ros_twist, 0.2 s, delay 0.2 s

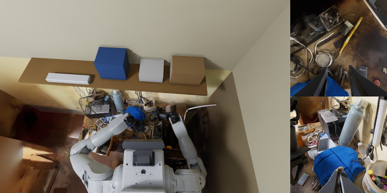R 489 -45 314, 31 88 -37, 94 -34 -3, 4. L 372 41 197, -23 -44 -87, -79 60 -10, 31. Camera 56 -22 1477, 45 2 -89, 1 -100 -2

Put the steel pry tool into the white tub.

right_twist: {linear: {x: 0.237, y: -0.002, z: -0.015}, angular: {x: -0.23, y: 0.08, z: -0.02}}
right_gripper: {position: 0.000}
left_twist: {linear: {x: -0.077, y: -0.056, z: -0.152}, angular: {x: 0.63, y: -0.60, z: -0.82}}
left_gripper: {position: 0.031}
